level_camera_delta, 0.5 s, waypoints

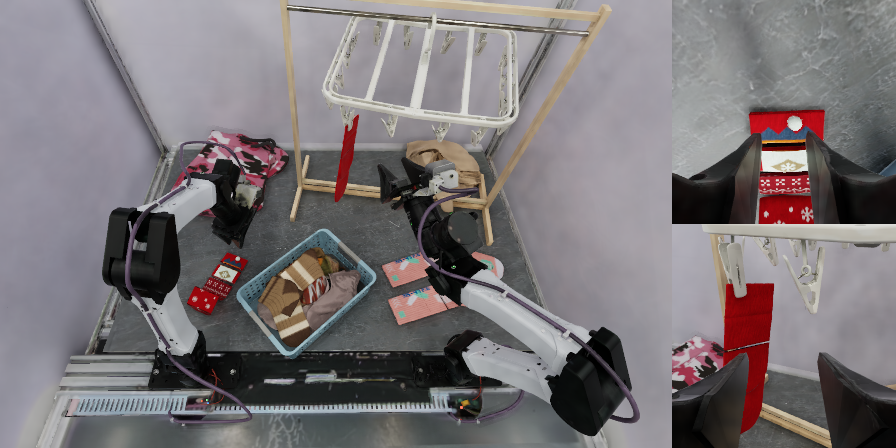R 129 517 508, -34 -38 86, 93 -1 36, 49. L -257 830 521, 9 98 19, 93 -1 -37, 30. Camera 891, 2 82 57, 100 -2 0

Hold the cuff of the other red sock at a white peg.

R500500500500500500501 L489533464500496501501
